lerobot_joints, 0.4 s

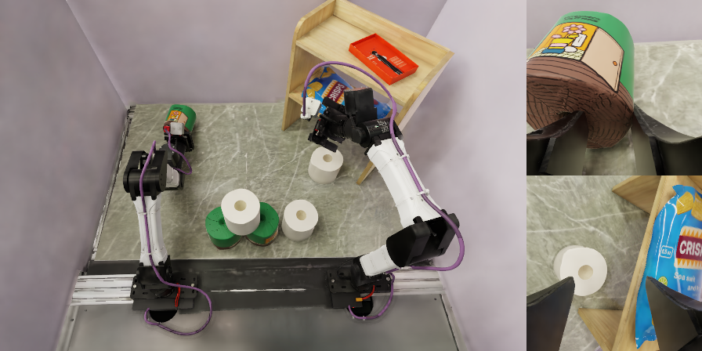R joints 13 86 91 -47 -14 -56, 394 -195 301, 64 40 -65, 77 -37 53, 74. L joints 1 139 63 78 5 0, 581 300 60, 100 -7 4, -7 -100 0, 40. Camera -164 27 976, 51 -4 -86, -3 -100 2
{"right_j1.pos": 13.3, "right_j2.pos": 86.1, "right_j3.pos": 90.7, "right_j4.pos": -47.0, "right_j5.pos": -13.7, "right_j6.pos": -56.1, "right_grip.pos": 86, "left_j1.pos": 1.1, "left_j2.pos": 138.6, "left_j3.pos": 62.7, "left_j4.pos": 77.9, "left_j5.pos": 5.1, "left_j6.pos": 0.4, "left_grip.pos": 46}

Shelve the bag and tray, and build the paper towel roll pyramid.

{"right_j1.pos": 8.5, "right_j2.pos": 80.8, "right_j3.pos": 85.0, "right_j4.pos": -43.6, "right_j5.pos": -36.4, "right_j6.pos": -51.2, "right_grip.pos": 80, "left_j1.pos": 1.6, "left_j2.pos": 122.9, "left_j3.pos": 53.1, "left_j4.pos": 76.9, "left_j5.pos": 17.6, "left_j6.pos": -2.2, "left_grip.pos": 25}
